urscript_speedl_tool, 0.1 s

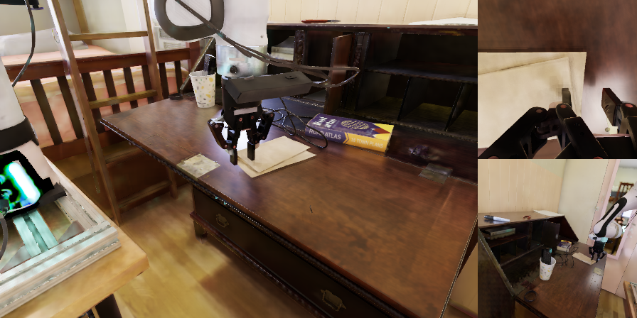R 3 263 492, 0 100 0, -88 0 -47, 33. Camera 284, -1 48 88, 100 2 0

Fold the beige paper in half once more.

speedl(in_tool([-0.002, -0.002, 0.029, 0.00, 0.00, 0.00]), a=5)
rq_move(152)
